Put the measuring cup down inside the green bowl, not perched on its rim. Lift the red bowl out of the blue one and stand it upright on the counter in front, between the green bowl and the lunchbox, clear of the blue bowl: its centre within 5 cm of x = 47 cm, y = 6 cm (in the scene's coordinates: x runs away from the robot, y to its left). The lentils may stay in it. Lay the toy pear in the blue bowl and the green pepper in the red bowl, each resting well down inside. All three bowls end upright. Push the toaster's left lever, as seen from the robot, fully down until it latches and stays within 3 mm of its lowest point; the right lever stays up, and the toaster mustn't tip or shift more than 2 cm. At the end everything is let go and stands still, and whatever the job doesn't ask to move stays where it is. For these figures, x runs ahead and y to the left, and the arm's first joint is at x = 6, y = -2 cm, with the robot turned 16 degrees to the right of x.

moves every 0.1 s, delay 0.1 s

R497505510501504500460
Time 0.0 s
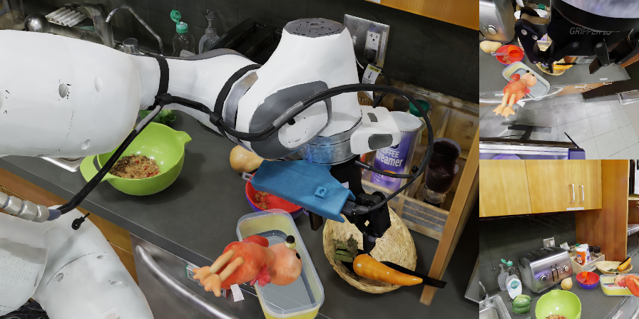C542 R540679399519598490426521563087e427588347

R494509520502508501460
R488518539504515501460
R484525556506520501460
R480532569507524502466
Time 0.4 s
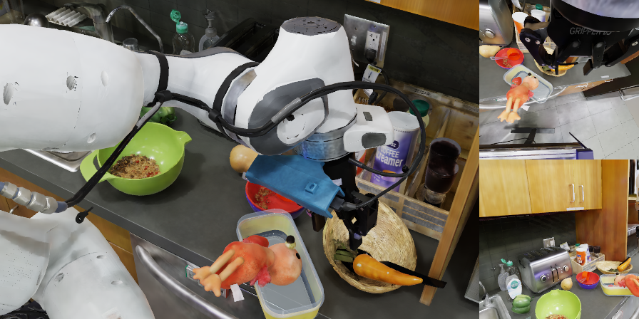C542 R538681405518598490431519570059e429587349

R478536575507527503476
R478538577507530504485
R480538578506531504495
R482536580506531504500
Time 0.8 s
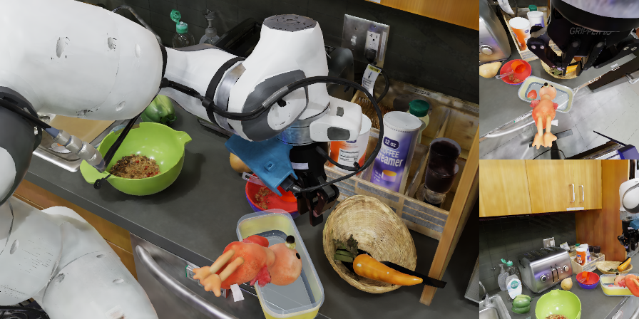C542 R530692426514599493452513587030e437583357

R483535583506531505500
R483535584506532505500
R482536585506532506500
R482537585505532506500
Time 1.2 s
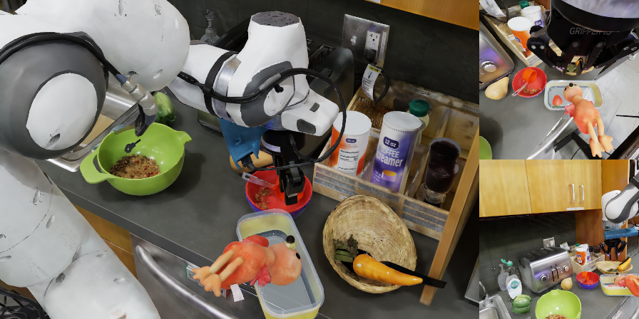C542 R523702448510599496480506598030e448581370

R481537586505532507500
R483535581504530507500
R484533576504528506500
R489526562503522505500
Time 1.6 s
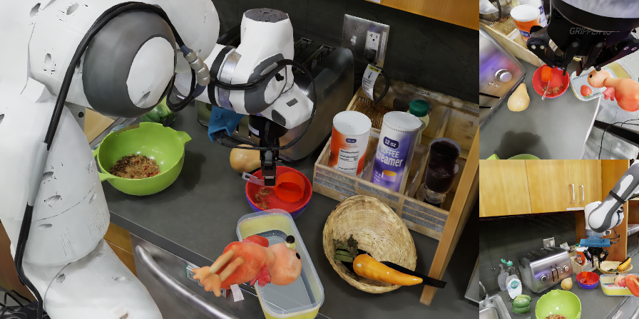C542 R516712470504600498510502599030e462583385

R493520549502518504500
R499511532501511502500
R503505519500507501500
R504500511500503500500
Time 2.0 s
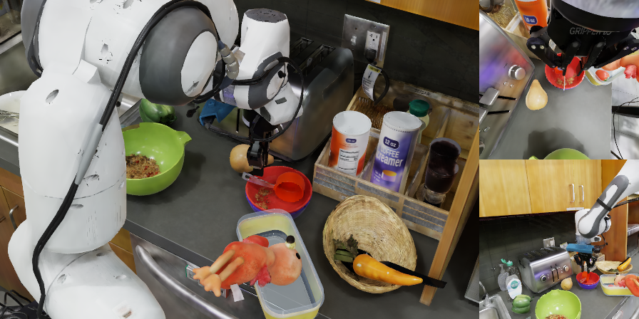C542 R512719483499600500526501596030e470587394

R504498507
R503497505
R503498504
R502498503
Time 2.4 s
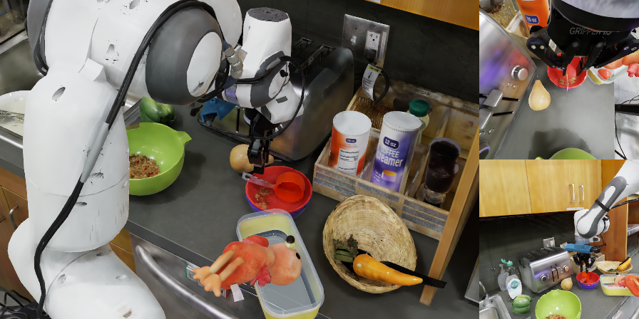C542 R513719484499600500528500596030e471587395

R501500502
hold
hold
hold
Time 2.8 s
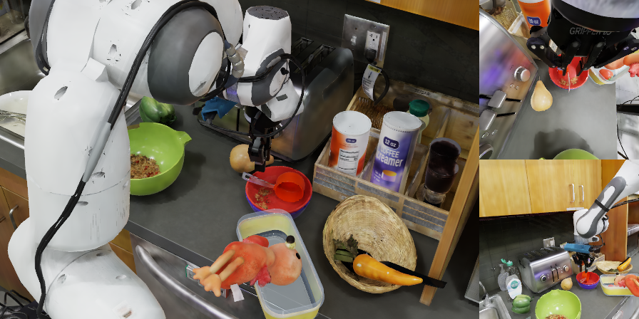C542 R513719485500600500528500596030e471588396

R500499498
R500499498
R500499498
R500499498
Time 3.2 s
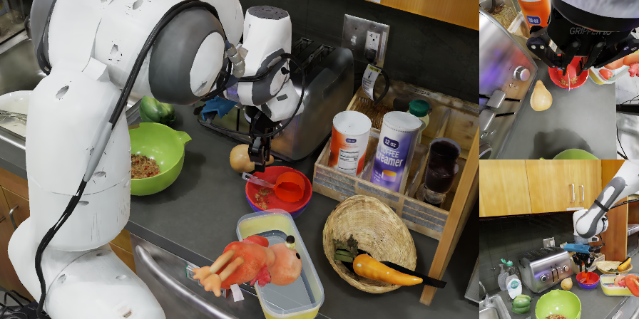C542 R513719485500600500528500596030e472588396

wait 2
R501507500
R502516502500498500500
R502525502500496500500
R502531502501496500500
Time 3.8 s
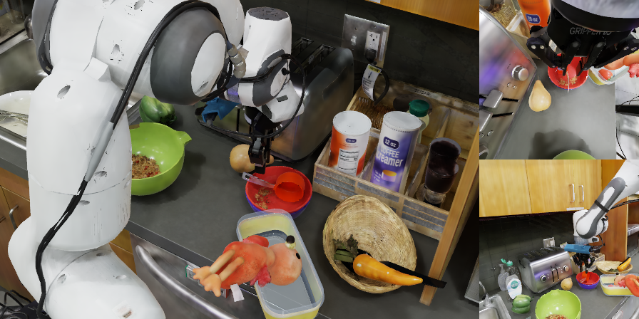C542 R513720484500600498527502596030e472588396

R502534504502497500500
R503534504503498500500
R502530502503498499500
R502525500503499499500
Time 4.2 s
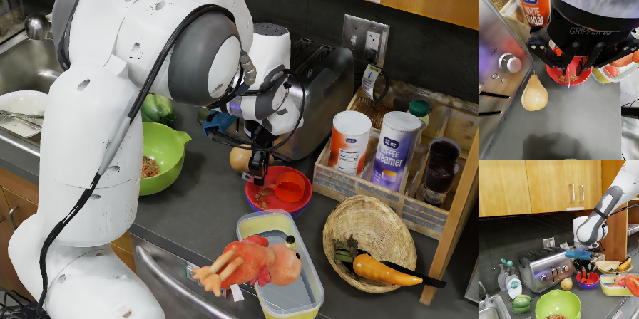C542 R512729484499600497524503597030e476591400

R502516499503500499500
R501509500503500498500
R501505500503500498500
R501503500503500498500
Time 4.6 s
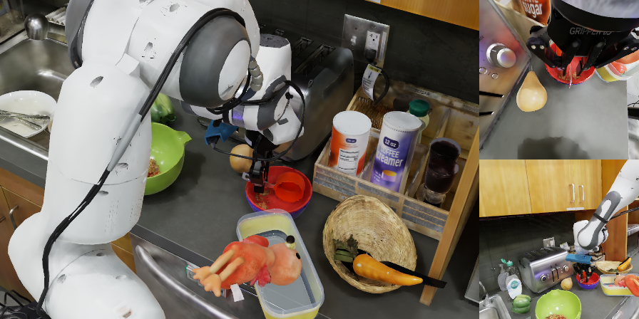C542 R513733484498600497524503597030e479593402

R501503499502500498500
R501503499
R500503499
R499502499
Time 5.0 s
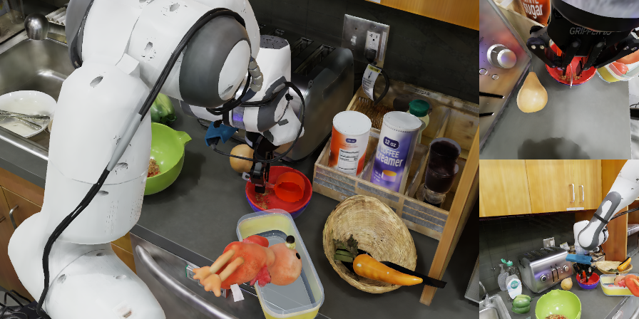C542 R513734484499600499524502597030e479593402

hold
hold
hold
R501498499
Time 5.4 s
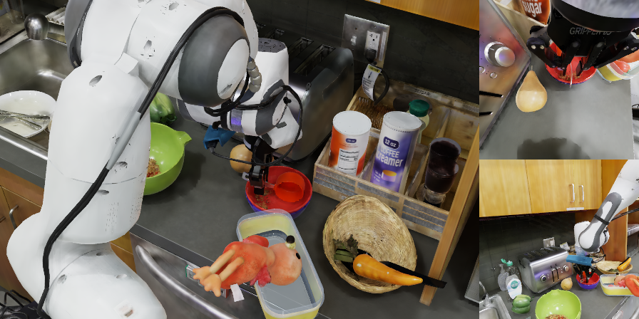C542 R513734484500600499524501597030e478593402

R501498499
R501498499
R500498500
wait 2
R499499499500500500470
R499500499500500501470
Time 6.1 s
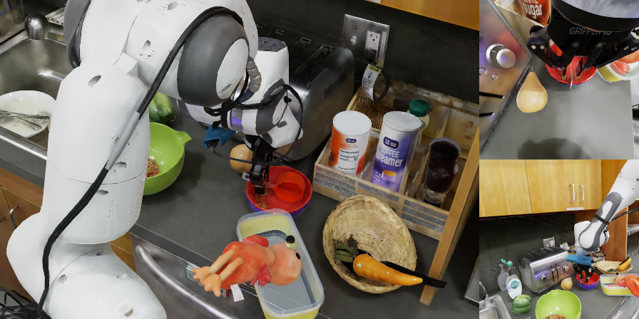C542 R513734484500600500524500597028e478592402

R499500499500500501473
R499500499500500501483
R499499499500500501493
hold
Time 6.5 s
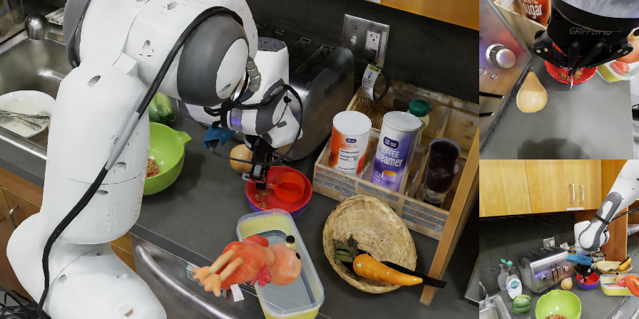C542 R513734484500600500524500597003e478592402

R499491500
R498483500
R496468500
R493456499
R492455498
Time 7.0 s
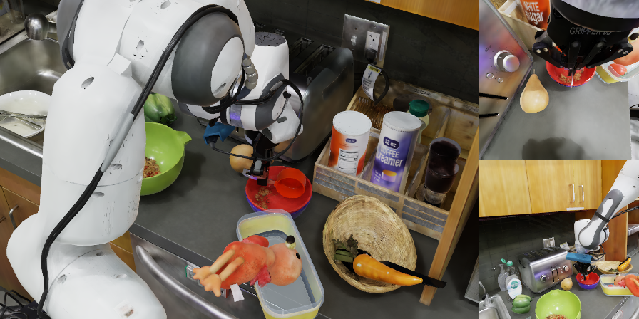C542 R513730485501600500524500597003e476591400

R492458498
R494473497
R495486497
R496496498
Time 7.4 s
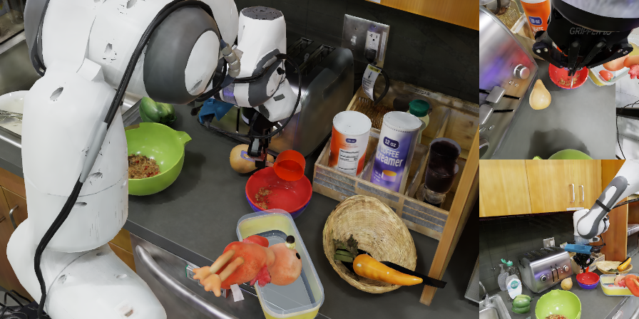C542 R512718485502600500525499597003e470587395

R496501498
R496501499
R497501500
R498500501
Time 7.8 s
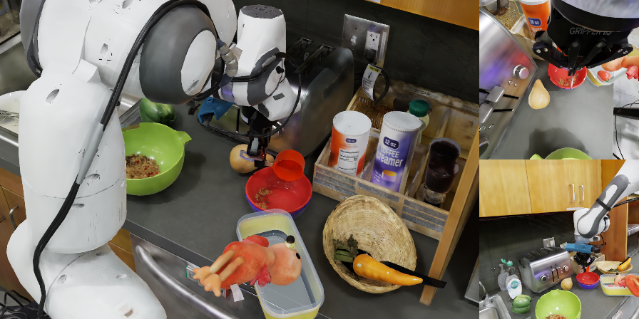C542 R512718484501600500524500597003e469587394

R499500502
R500500502
R500499503
R501499503
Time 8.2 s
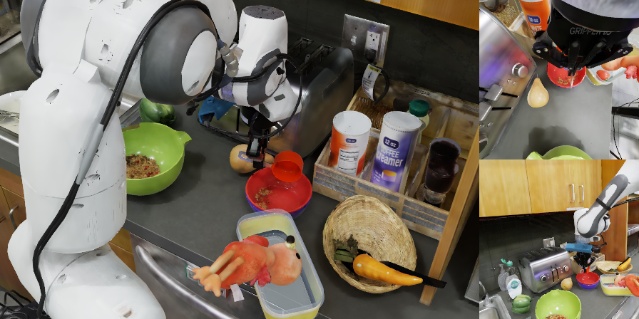C542 R511718483500600500524500597003e470587394

R501499503
R501500503
R501501502
hold
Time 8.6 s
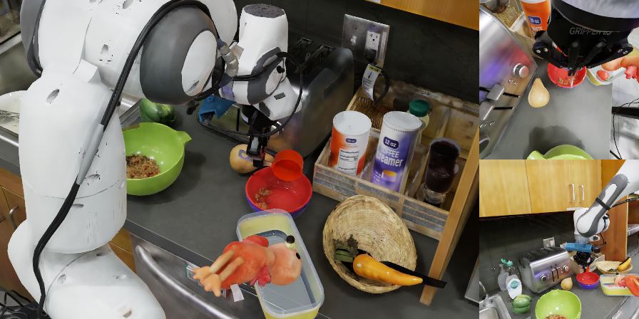C542 R511717484500600500524500597003e470587394

hold
hold
hold
hold
hold
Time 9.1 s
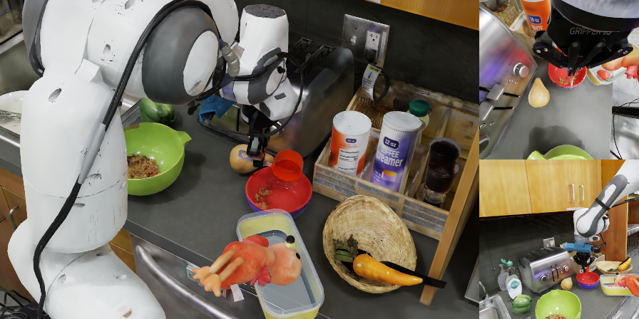C542 R511718484499600500524501597003e470587394

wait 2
R493490501500497499497
R486480502500493499497
R464473504500487499497
R444468505500482499497
R425470506500478499497
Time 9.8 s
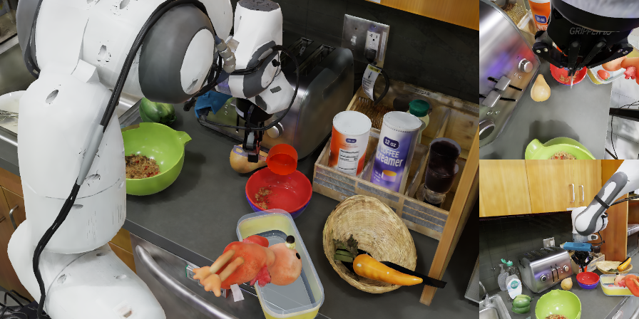C542 R506714486499600499516501599003e468586394

R414475505500475499497
R410483502501474498497
R411489499501474498497
R414497498500474498497
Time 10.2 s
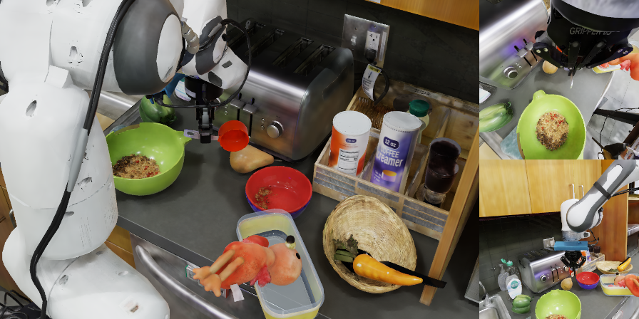C542 R480707492498600500490500600003e459584391

R416503499500474498497
R423520500500474499497
R430535501500474499497
R453551504501478499497
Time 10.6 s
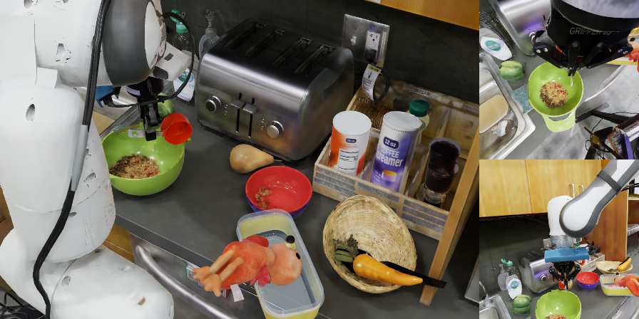C542 R452708493499600499464501593003e455584391

R472563507502482499497
R490561507502489499497
R498556505502494499497
R501543503502498499497
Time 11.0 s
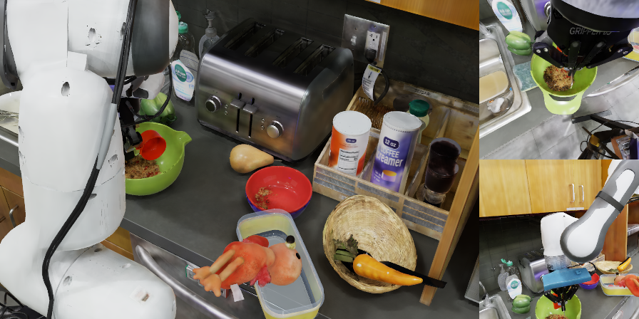C542 R442723494499600497448502585003e458588401

R501531501503500499497
R500517502503500498497
R500508502504500498497
R500503502504500497497
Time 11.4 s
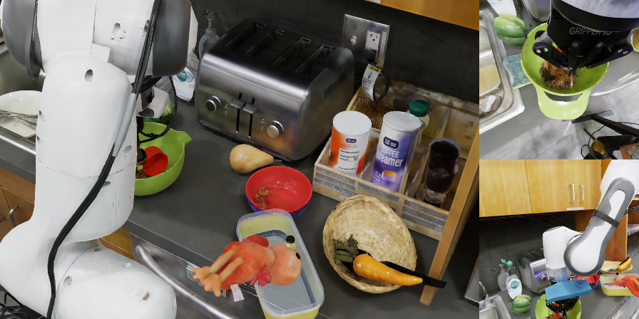C542 R443733493498600496447502585003e462591408

R500501502504500497497
R501501502503500497497
R501501502503500497497
R501501500503501498497
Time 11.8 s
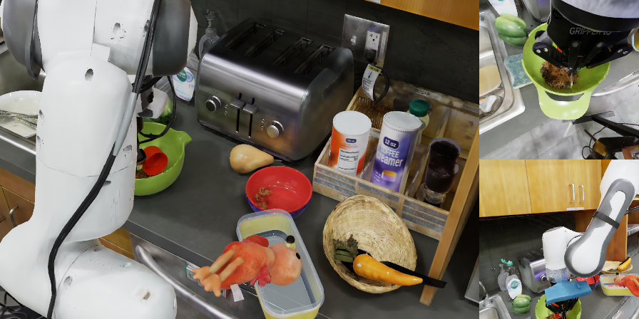C542 R442733494499600498447501585003e462591408

hold
R501501497
R502500497
R502499498
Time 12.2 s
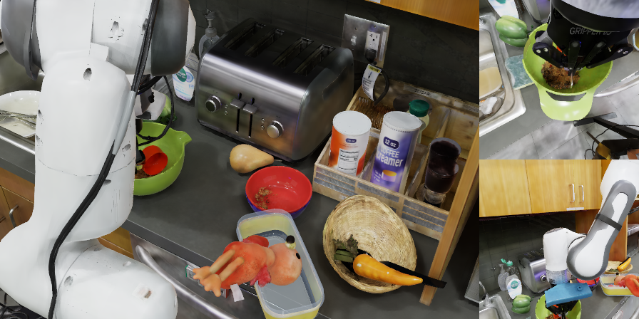C542 R442734495500600500447500585003e462591408

R501498498
R501497499
R500498499
hold
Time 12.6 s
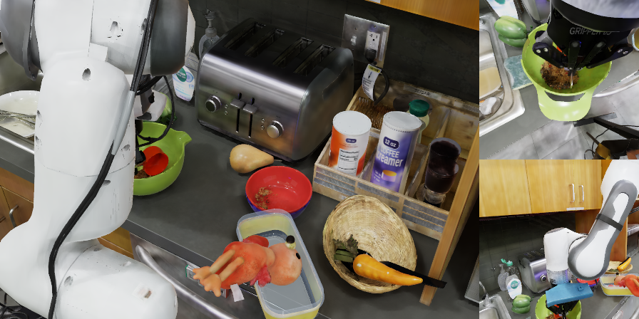C542 R443733494500600500447500585003e461591408

hold
hold
hold
hold
R499500500500500500523
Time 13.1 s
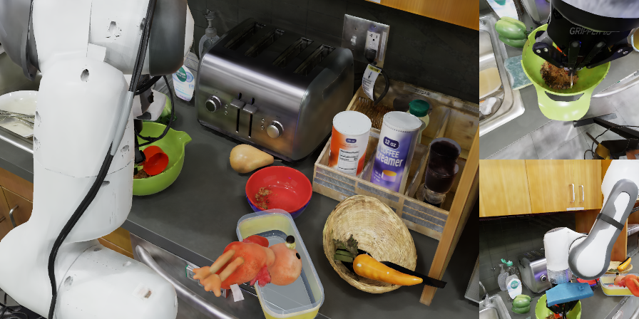C542 R443733494500600500447500585003e461591407

R499500500500500500523
R499500500500500500521
R500500500500500500512
R500492500
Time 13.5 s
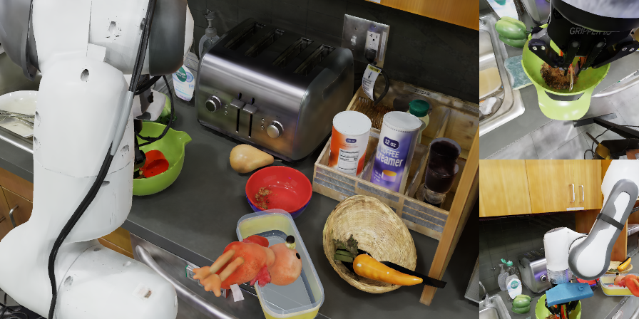C542 R443733494500600500447500585024e461591407

R500484500500499500500
R502474500499495499500
R504466497498492499500
R521459491497484498500
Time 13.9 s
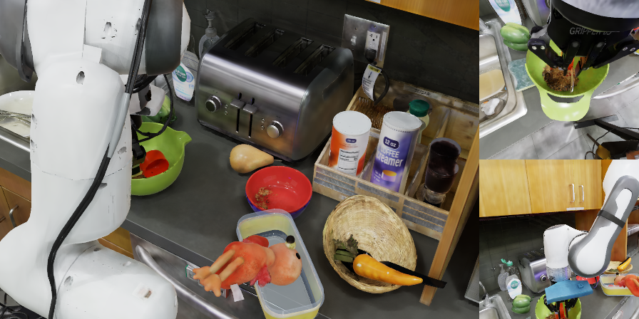C542 R443730495502600502446499584025e460590405

R537455488497477496500
R559463482496470495500
R573473477495467494500
R580487473494465494500
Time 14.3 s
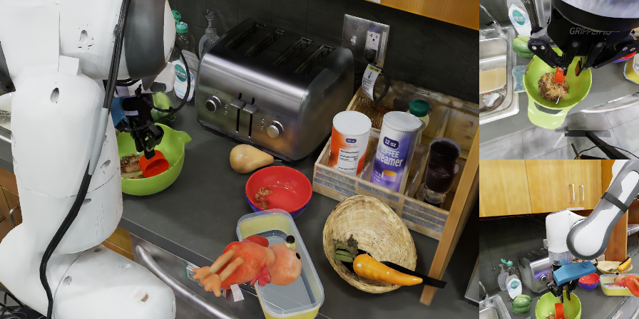C542 R455718494507600502428503570025e457586396

R582496472493464494500
R583503473492463494500
R583506476492462493500
R576511481493464494500
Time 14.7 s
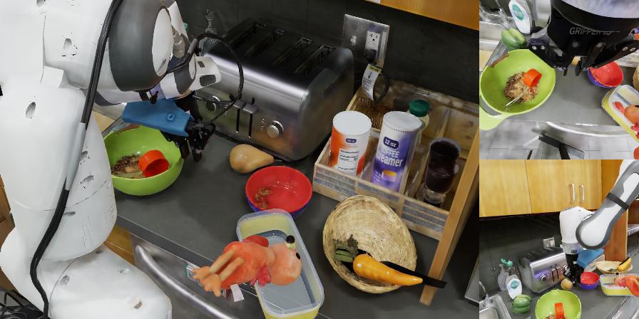C542 R480716487514599500410513541025e458584391

R568515485494467495500
R549520491495473496500
R534524496496478498500
R517520501497486500500
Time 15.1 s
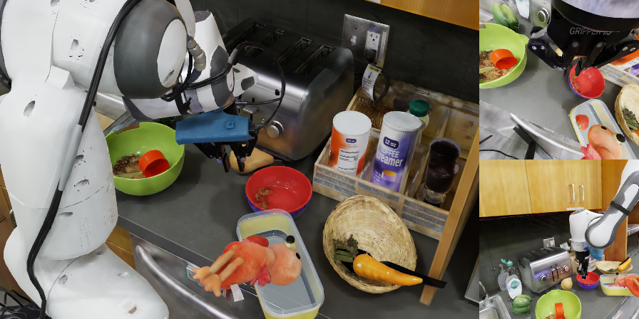C542 R500719481521598499403521512025e462584391

R507514503498491501500
R504508505499494501500
R504505505500496501500
R504504505500496501500
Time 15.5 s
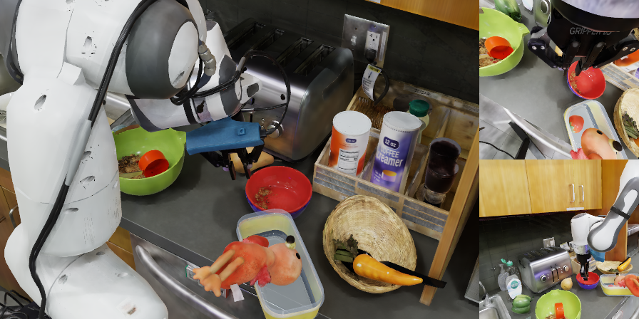C542 R502722480521598499402521505025e465585392

R504504505500497501500
R504504504
R504503504
R503502504
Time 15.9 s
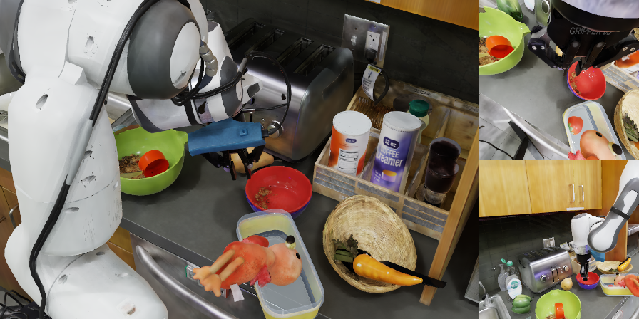C542 R503723481521598499402521502025e465585393

R502501504
R500500503
hold
hold
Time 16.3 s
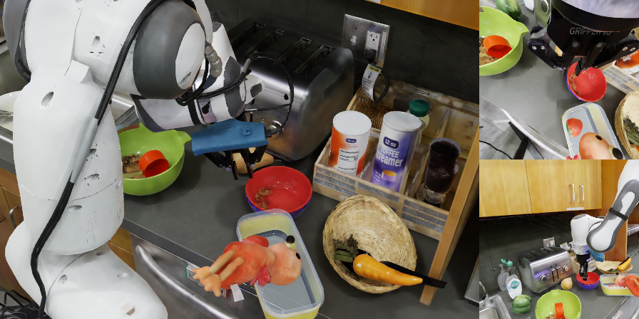C542 R504723482520598499402520502025e466586394

hold
R499499499
R499499499
R499499499
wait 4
R502507500
R505514502
R506522502
R507528503
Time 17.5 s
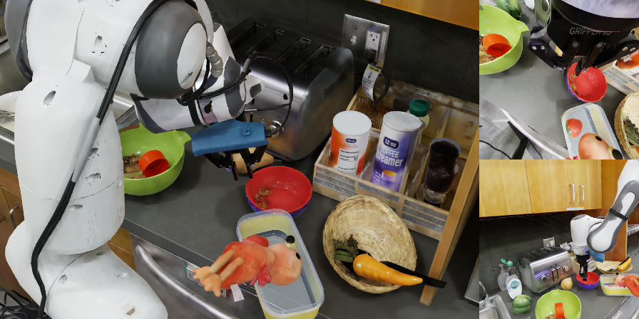C542 R504724482521598499402521501025e467586395

R507528502
R506526501
R504518502
R503511503
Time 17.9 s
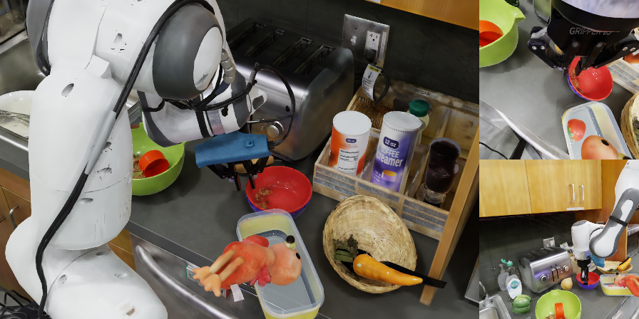C542 R505731481521598498402521500025e471588398

R502505504
R502503504
R501502503
R500502502
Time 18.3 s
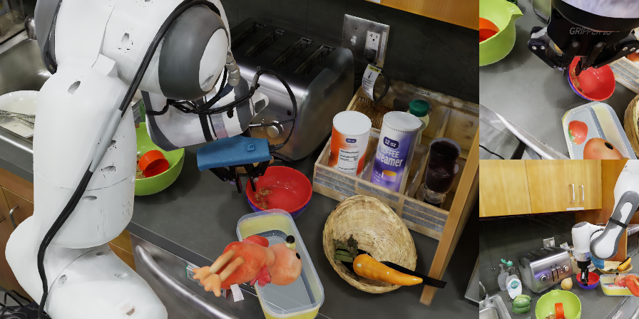C542 R506733481521598499402521502025e472589399

R499502501
hold
hold
hold
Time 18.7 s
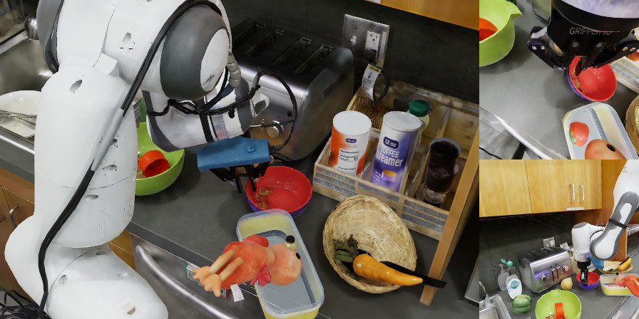C542 R505733482520598499402520502025e472589400

hold
hold
R500500500500500500474
R500500500500500500474
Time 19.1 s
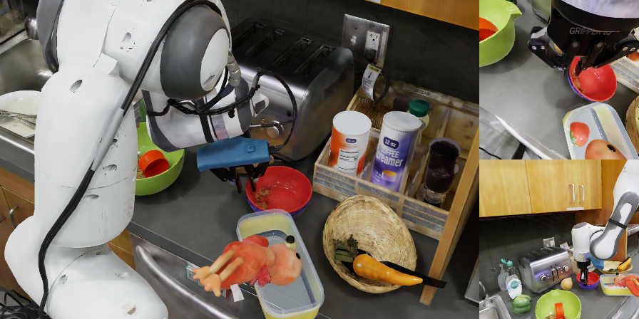C542 R505733482520598499402520502024e472590400

R500500500500499500477
R500500500500499500487
hold
hold
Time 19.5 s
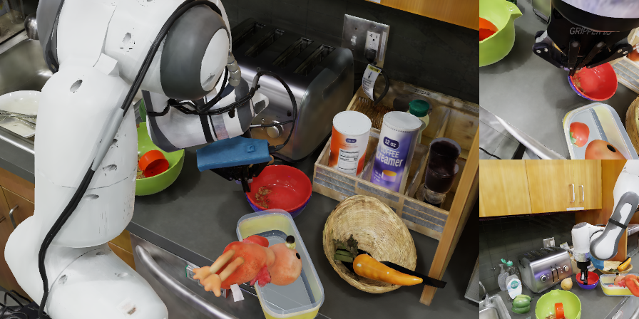C542 R505733482521598499402521502002e472590400

hold
R500491500
R500483501
R499472502
R497463501
